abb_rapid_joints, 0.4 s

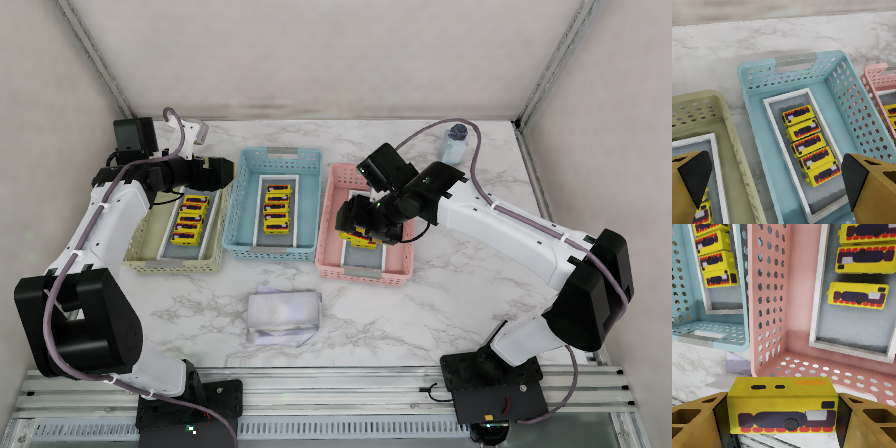R joints 40 87 74 -51 -11 52, 265 -52 164, 21 40 -89, -15 -89 -44, 60. L joints 3 91 73 -27 31 11, 434 229 203, 61 -50 -61, -47 -85 23, 77. Camera -118 41 856, 50 -7 -86, -11 -99 1
T_ROB_R: MoveAbsJ [39.7,87.2,73.6,-51.4,-10.8,51.7], vmax, fine, tool0;
T_ROB_R: g_MoveTo 59.8;
T_ROB_L: MoveAbsJ [2.6,91.4,72.7,-27.1,30.5,11.0], vmax, fine, tool0;
T_ROB_L: g_MoveTo 77.1;

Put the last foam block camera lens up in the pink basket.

T_ROB_R: MoveAbsJ [43.0,102.2,75.2,-53.3,5.9,52.9], vmax, fine, tool0;
T_ROB_R: g_MoveTo 48.7;
T_ROB_L: MoveAbsJ [3.8,111.8,93.0,-42.6,4.5,14.1], vmax, fine, tool0;
T_ROB_L: g_MoveTo 77.4;
